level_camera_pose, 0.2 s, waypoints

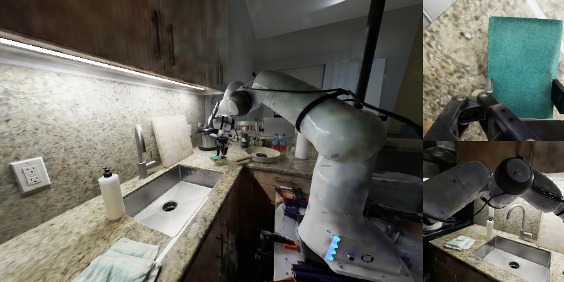R 59 377 999, -19 98 -11, -43 2 90, 65. Camera 429, 0 24 97, 100 2 0
R515594500481598489457502590065

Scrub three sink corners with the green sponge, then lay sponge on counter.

R511600501477597489458500591026
